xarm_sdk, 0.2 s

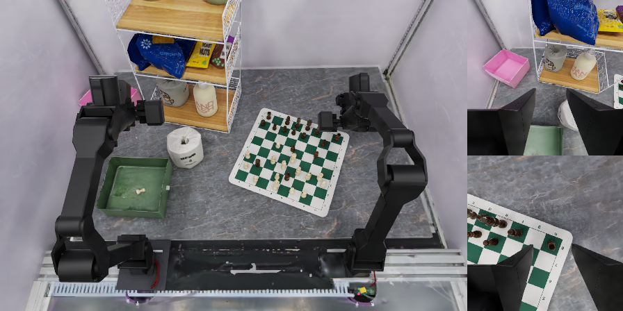R 429 -316 75, 34 -1 -94, -2 -100 0, 51. L 353 307 286, 76 2 -65, 3 -100 0, 39. Camera -172 13 946, 49 3 -87, 1 -100 -3
right.set_servo_cartesian([429.4, -316.4, 75.1, 180.0, -19.8, -0.9])
right.set_gripper_position(503)
left.set_servo_cartesian([353.0, 307.1, 286.3, -179.8, -49.8, 1.4])
left.set_gripper_position(388)

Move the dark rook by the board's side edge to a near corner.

right.set_servo_cartesian([428.4, -317.3, 60.3, 180.0, -19.8, -1.2])
right.set_gripper_position(281)
left.set_servo_cartesian([353.1, 307.0, 286.3, -179.9, -49.8, 1.5])
left.set_gripper_position(397)
